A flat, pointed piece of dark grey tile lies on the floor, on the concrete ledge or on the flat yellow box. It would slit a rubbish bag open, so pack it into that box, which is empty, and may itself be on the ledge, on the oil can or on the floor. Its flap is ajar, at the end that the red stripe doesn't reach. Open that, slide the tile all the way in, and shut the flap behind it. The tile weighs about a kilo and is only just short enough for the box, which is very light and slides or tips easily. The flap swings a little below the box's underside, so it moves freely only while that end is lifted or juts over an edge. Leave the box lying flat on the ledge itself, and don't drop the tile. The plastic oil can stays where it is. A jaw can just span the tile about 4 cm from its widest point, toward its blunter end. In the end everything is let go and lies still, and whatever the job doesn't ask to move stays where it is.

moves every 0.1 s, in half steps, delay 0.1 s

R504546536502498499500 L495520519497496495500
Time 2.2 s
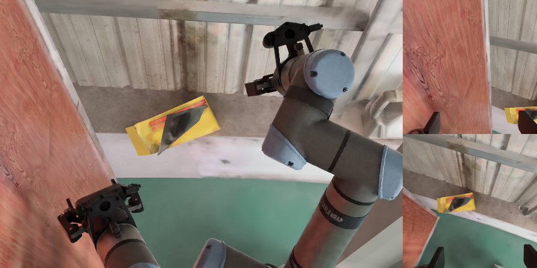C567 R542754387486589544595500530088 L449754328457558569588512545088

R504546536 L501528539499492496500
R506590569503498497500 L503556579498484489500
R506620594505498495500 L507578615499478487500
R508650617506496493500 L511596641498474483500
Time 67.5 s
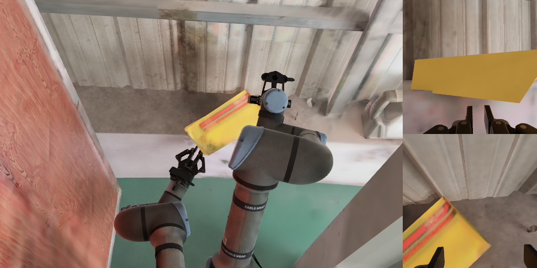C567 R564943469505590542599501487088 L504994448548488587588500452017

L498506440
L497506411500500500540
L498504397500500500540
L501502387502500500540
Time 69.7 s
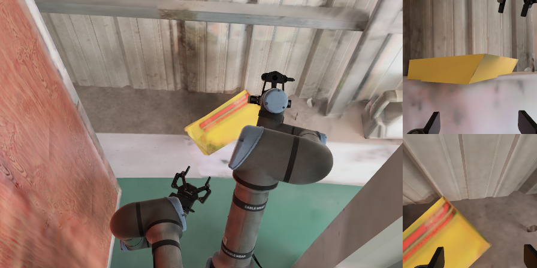C567 R564944469505590542599501487088 L504996423548488587588500452087

hold
hold
hold
hold
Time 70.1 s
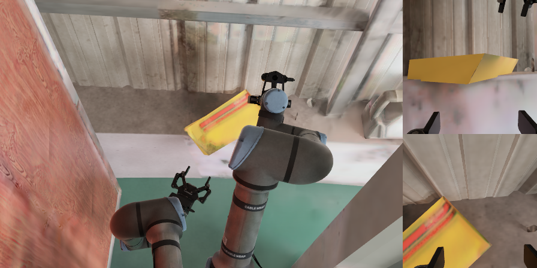C567 R564944469505590542599501487088 L504996423548488587588500452087

hold
hold
hold
hold
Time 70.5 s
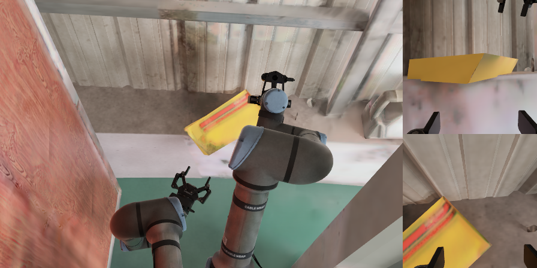C567 R564944469505590542599501487088 L504996423548488587588500452087

hold
hold
hold
hold
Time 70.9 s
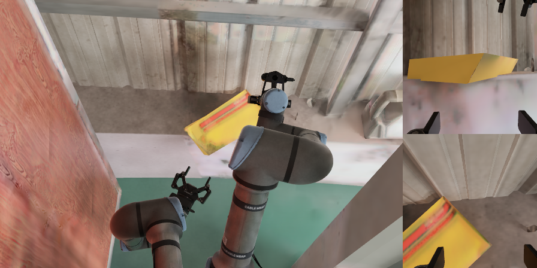C567 R564944469505590542599501487088 L504996423548488587588500452087

done
